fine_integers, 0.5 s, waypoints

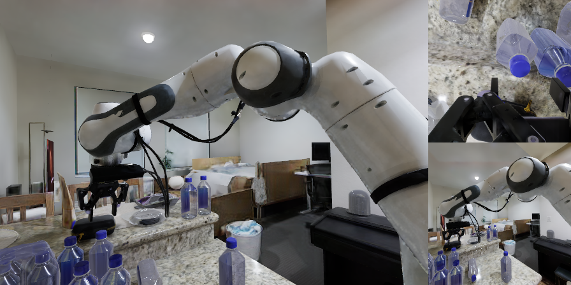R 734 204 231, 20 0 -98, 1 100 0, 62. Camera 30 413 444, 71 -70 1, -70 -71 -2
73450,20352,23101,153,29363,-32,6210

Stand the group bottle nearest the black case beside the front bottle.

73949,20978,22085,166,29454,46,6182
